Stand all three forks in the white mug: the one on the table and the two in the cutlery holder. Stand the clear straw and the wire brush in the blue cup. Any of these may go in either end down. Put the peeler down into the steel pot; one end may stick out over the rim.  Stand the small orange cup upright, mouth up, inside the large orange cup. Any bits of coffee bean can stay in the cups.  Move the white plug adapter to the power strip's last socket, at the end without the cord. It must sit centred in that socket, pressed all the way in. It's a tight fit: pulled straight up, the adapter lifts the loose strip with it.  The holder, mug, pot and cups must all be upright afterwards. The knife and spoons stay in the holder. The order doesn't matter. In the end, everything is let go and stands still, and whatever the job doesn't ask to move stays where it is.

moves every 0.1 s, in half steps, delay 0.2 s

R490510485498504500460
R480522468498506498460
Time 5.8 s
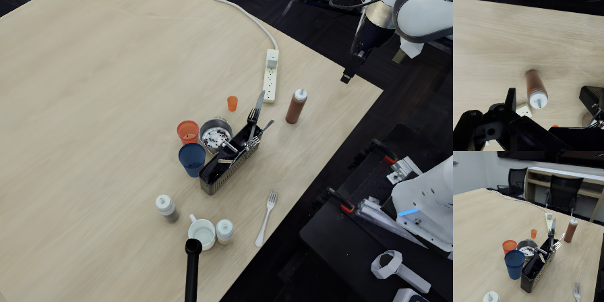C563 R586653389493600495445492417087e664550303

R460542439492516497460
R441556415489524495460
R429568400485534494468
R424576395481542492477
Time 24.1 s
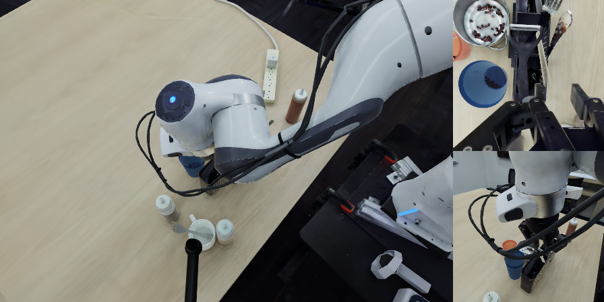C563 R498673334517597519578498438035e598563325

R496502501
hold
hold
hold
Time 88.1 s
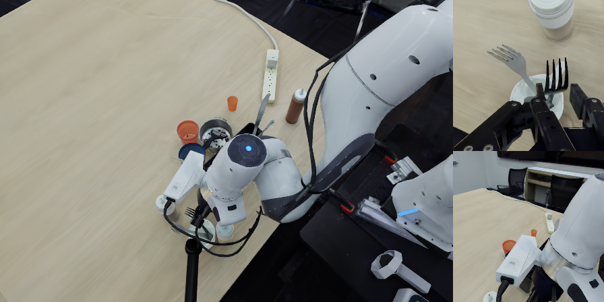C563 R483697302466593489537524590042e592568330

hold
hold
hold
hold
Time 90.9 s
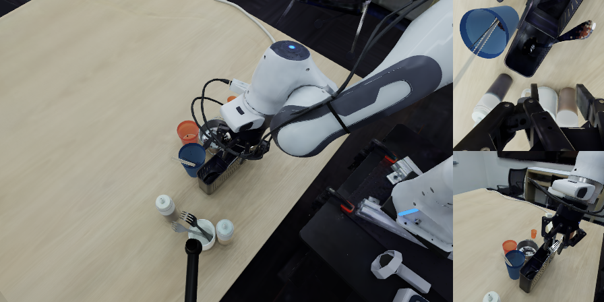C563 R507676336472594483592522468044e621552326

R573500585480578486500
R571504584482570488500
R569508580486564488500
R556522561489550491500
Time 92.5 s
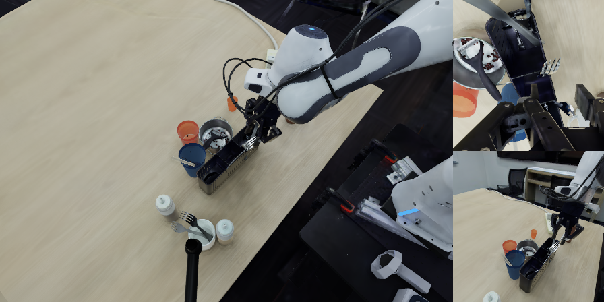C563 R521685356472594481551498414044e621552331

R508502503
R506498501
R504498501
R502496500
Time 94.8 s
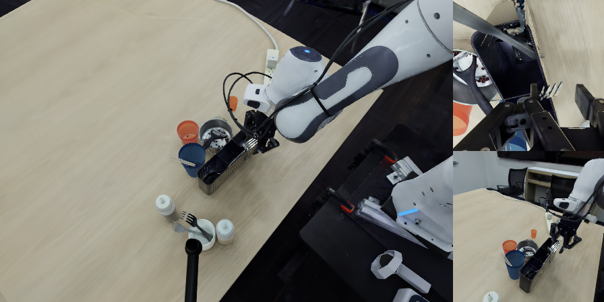C563 R521697355473595485551501414044e615556336

R476510505
R478510505
R478510505
R480510505
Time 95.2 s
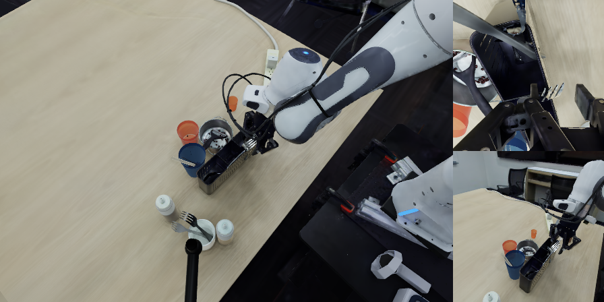C563 R521698355473595484551501414044e614556337

R486510504
R492506503
hold
hold
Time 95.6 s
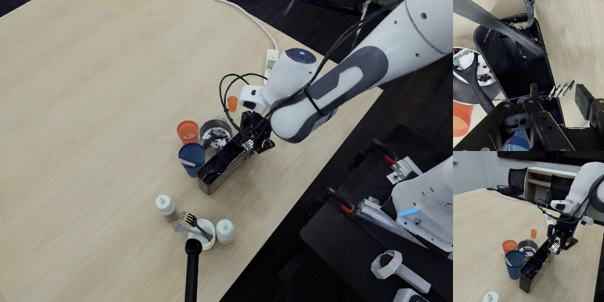C563 R518699355472595484551500414044e612557339

R502496500
R504496499
R504496499
R504496499
R504496499
R504496499
R504496499
R504496499
R504496499
R504498498
R504498498
R506500497
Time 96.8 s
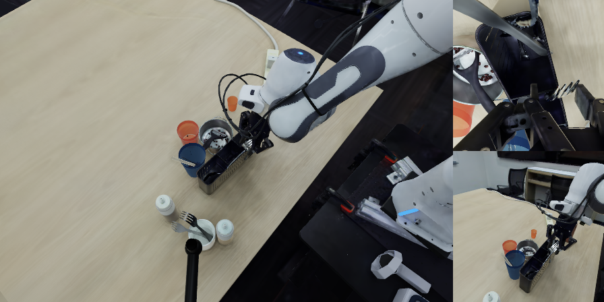C563 R518699355472595484551500414044e612558339

R506500497
R506502499
R504500499
hold
hold
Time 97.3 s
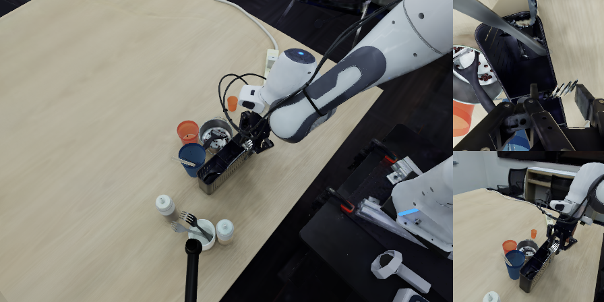C563 R518699355472595484551500414044e612558339

hold
R500500500498498500460
R500500500498498500460
R500500500498498500460
R500500500498500500469
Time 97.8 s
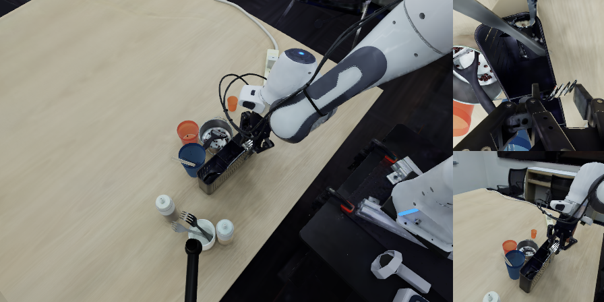C563 R518699355472595484552501414036e612558339

R500502498498500498474
R500502498498500498474
R500502498498500498474
hold
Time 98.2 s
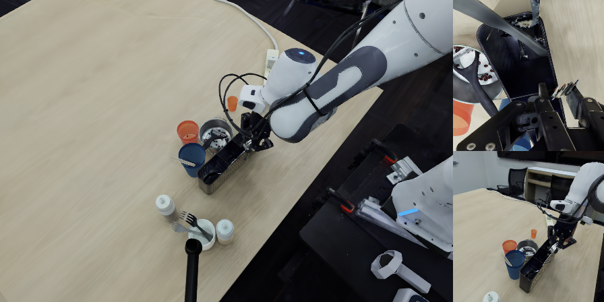C563 R518699355472595484552501415026e612558339

hold
hold
hold
R510482501
R521464505
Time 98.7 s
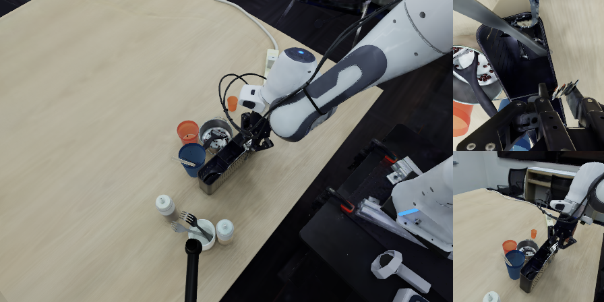C563 R518699355472595483552500415026e613557339

R534440510
R544418513
R554404513
R560394513504502503490
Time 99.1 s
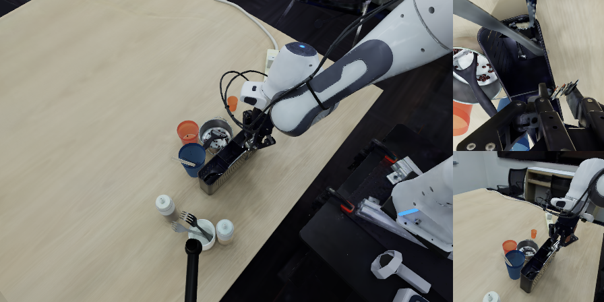C563 R520695356474595481552497415026e616556337

R566390510506502503490
R568386511506500503490
R558392513506500503490
R546400514507500505490
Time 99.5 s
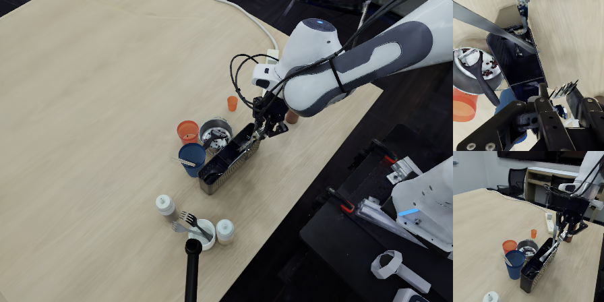C563 R527682358474595481552497415026e626550326

R502412516505498505490
R462422515505494505490
R416440493502486504490
R384452472502480502490
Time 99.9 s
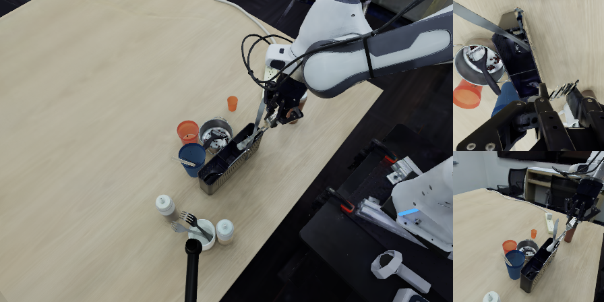C563 R532668359474595482553499415026e635548315

R364470443502470502490
R353486420502460502490
R358498411500450500490
R366502412500442500490
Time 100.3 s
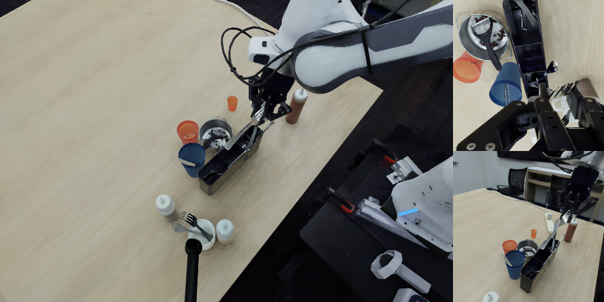C563 R518659353476595481565501424026e631549318

R377504419500436500490
R383506424500430502490
R390508425500426502490
R396510425500424502490
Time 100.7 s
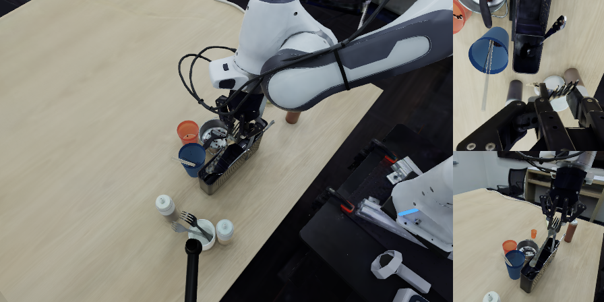C563 R506659340484596478583501445026e622551325

R405512421498424502490
R411516419498426502490
R431524416498430502490
R448532412498432502490
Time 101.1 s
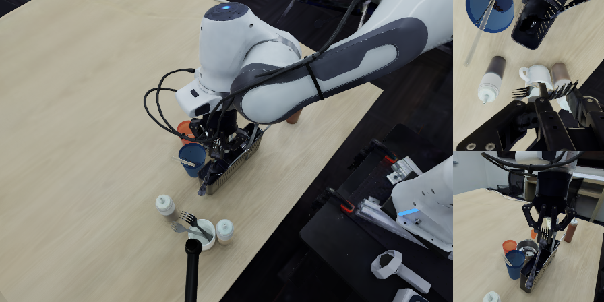C563 R496660329495597476598500480026e612556332

R457544419498442502490
R460554426499450504490
R459556445499466504490
R458554459497478504490
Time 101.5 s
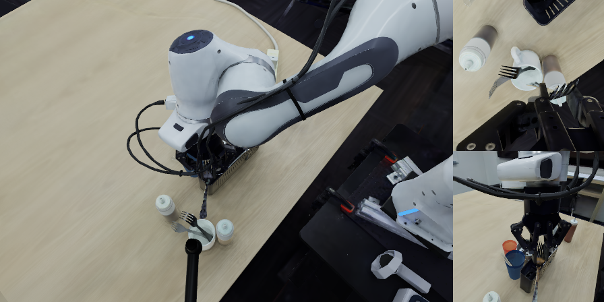C563 R492665317504597476599499512026e603562335

R460538475497488504490
R462522485497494506490
R463510491497496506490
R465504492499498508490
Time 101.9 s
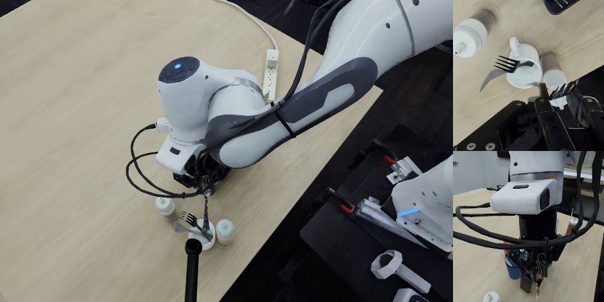C563 R491672311508597476597498524026e598566336

R469504492499498508490
R470504490499498506490
R475506491499498506490
R481508494
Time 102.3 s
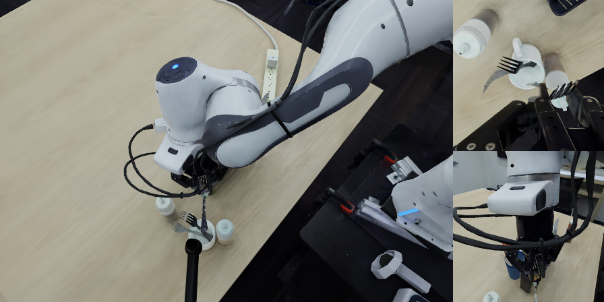C563 R489672311507597476597499524026e597566337

R488506500
R494504503
hold
hold
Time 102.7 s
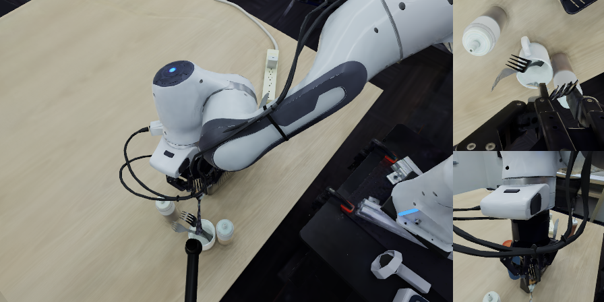C563 R486673310505597476597501525026e595568337

hold
R504498499
R504498499
R504498501
R504498501
R504498501
R504498501
R504498501
R504498501
R504498501
R504498501
R504498501
R504498499
R504500499
R504500499
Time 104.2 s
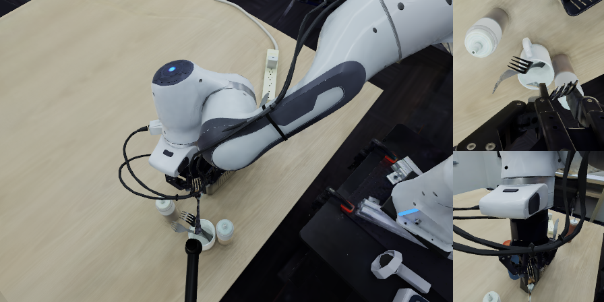C563 R486672310505597476597501525026e595568337

R504502499
R504502499
R509522495
R513544492502498498490
R514570484
R511588478502496500490
R509594473
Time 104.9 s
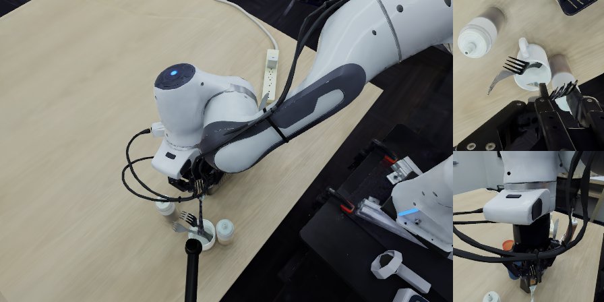C563 R488676310506597477597500526026e595568337

R507592473502496500490
R503576477
R500562482
R494538487
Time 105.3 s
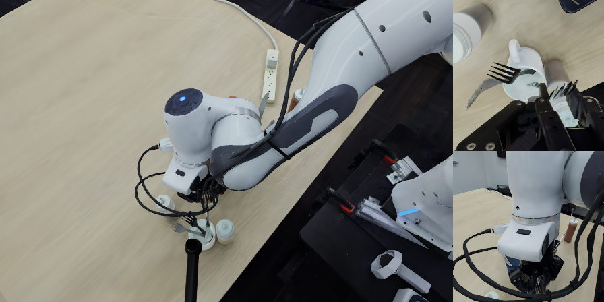C563 R492687307508597478596499528026e593570337

R493524491
R493516493
R493514495
R493514495
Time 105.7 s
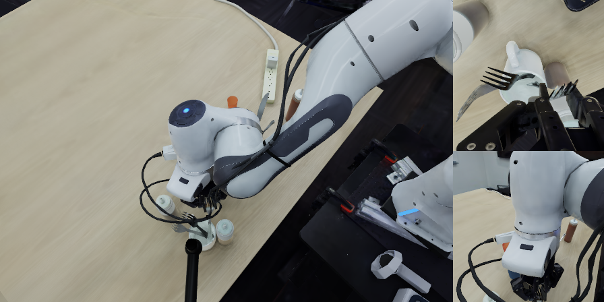C563 R492692306508597478596499529026e591571337

R493512495
R493510495
R494506497
R494500499
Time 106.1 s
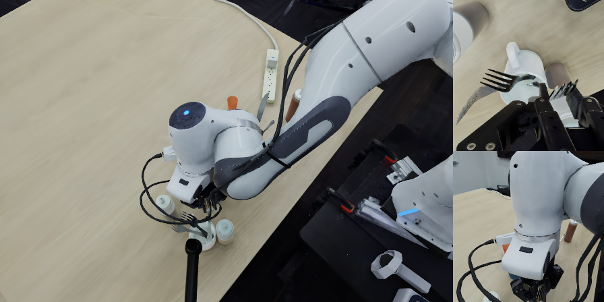C563 R492693306507597479596499528026e591572337

R494496499
R496496499
R496496499
R496496499
R496496499
R498498498
hold
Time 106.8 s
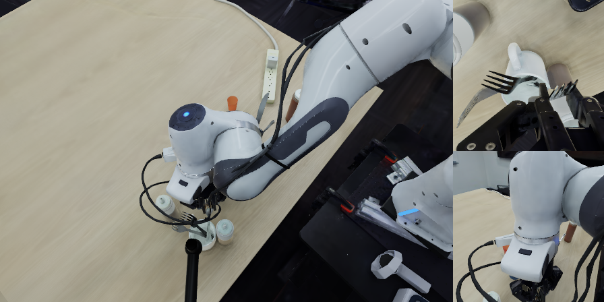C563 R491694306507597479596499528026e590572337

hold
R504498498
hold
hold
hold
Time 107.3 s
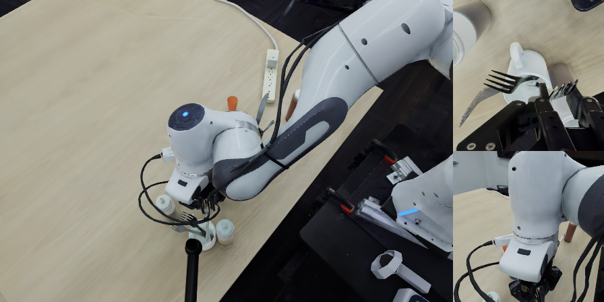C563 R491694305507597478596500528026e590573337

hold
hold
R500500502500500500518
R500500502500500500518
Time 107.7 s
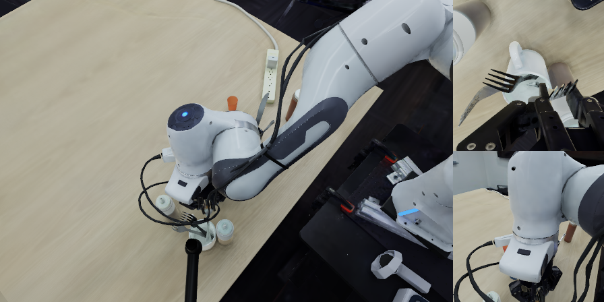C563 R491693305507597478596499528026e590573337

R500500502500500500518
R500500502500500500511
hold
hold
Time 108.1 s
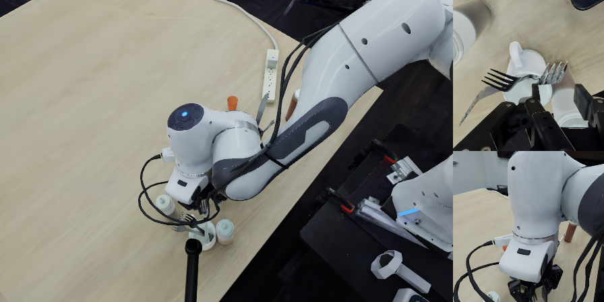C563 R491693305507597478596499528043e590573337

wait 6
R501478504
R499456508
R501438526500502500500
R507426539500506502500
R523426574502514500500
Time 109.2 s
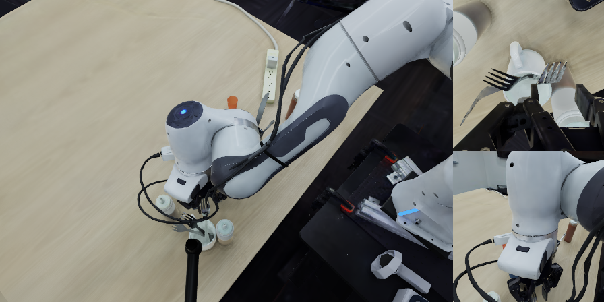C563 R490690306508597478596499528044e591572338

R541432598502520500500
R556442624502530498500
R570452638502536498500
R577462643504542498500
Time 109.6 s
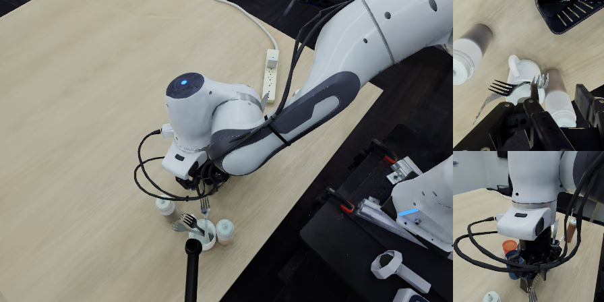C563 R491682317506598479598498520044e596568339

R579466643506546497500
R578470635505550495500
R577472629507554495500
R572476624507558495500
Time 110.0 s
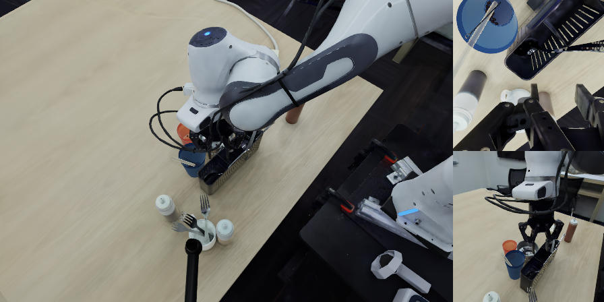C563 R499677340504598479600496500044e605562341

R570478622507560495500
R568482620506562497500
R566484619506562497500
R564488619506562497500
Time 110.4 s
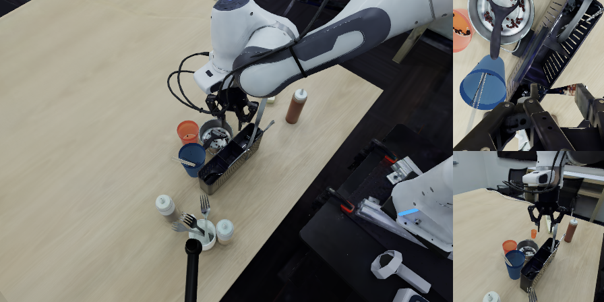C563 R509674364501599483595493468044e611559342

R560490619506564497500
R557494618508564499500
R555496618508564499500
R550500621508564499500
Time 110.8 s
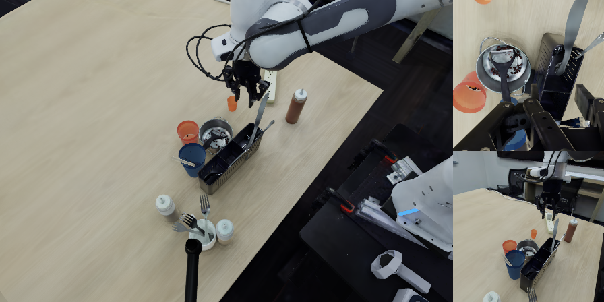C563 R518673384500599486580491441044e614558343

R548504625510564499500
R545508629510564499500
R539516634510562499500
R536528639510560499500
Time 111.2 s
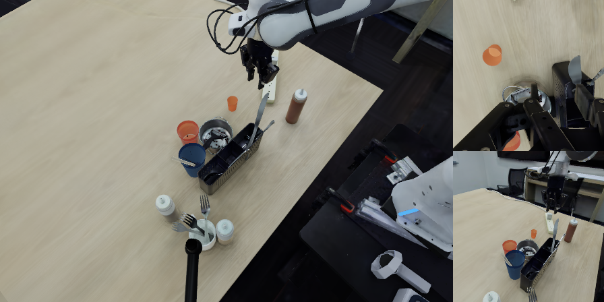C563 R526673400499599489560492421044e616558346

R534538641510560499500
R535548645510558499500
R533554645510556497500
R533564649508552497500
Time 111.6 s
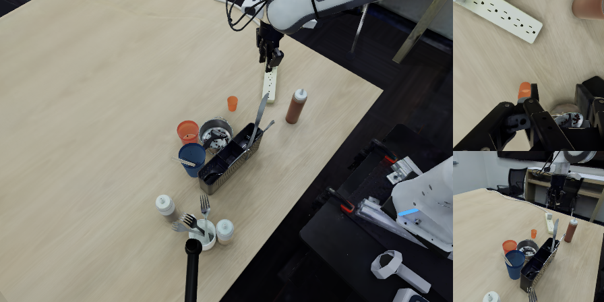C563 R534676419499600493533494406044e616561351

R533570651508550497500
R531578651508546499500
R531582651510542499500
R523586632508532499500
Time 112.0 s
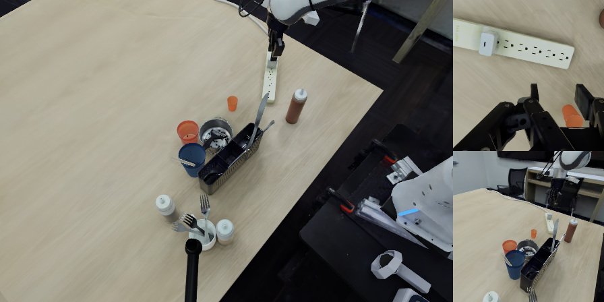C563 R543686441500600496504496400044e613569362

R516588613508526499500
R502580578508516501500
R492570551506510501500
R488546532506506501500
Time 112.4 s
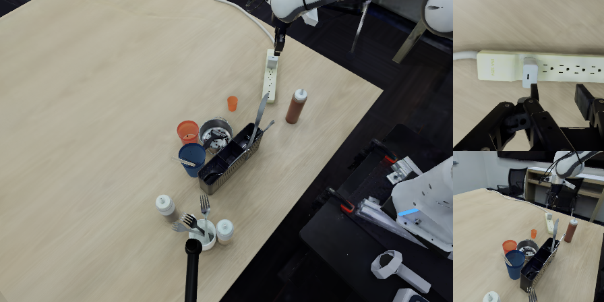C563 R548698457501600497490497401044e610578370

R489522522506504501500
R490506519506502501500
R492498517506502501500
R492498515506502501500
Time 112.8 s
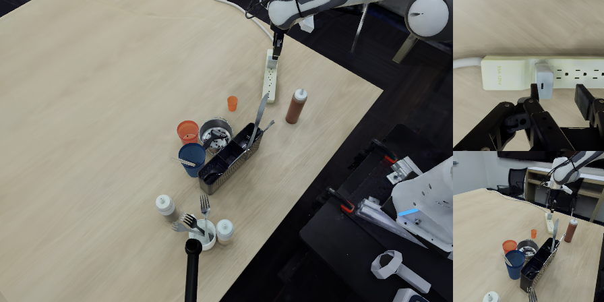C563 R548704458501600497488497401044e609583374

R494502513
R495504511
R497504508
R501504506
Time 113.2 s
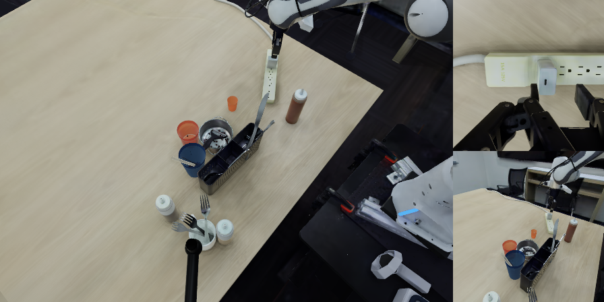C563 R547703459500600499487499401044e608583374

R501502504
hold
hold
hold
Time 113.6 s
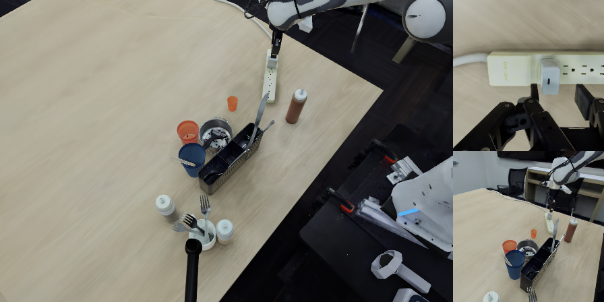C563 R547704460500600500487500401044e608584374

hold
R502516500500500500506
R502534500500500500506
R502552500
R502564500
R500560500
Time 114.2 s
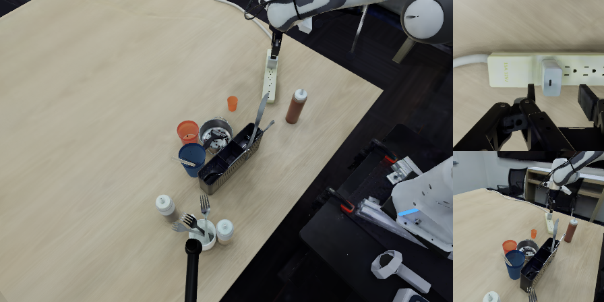C563 R547706461500600500487500401050e607585374

R500552502
R498538502
R499526504
R496514502
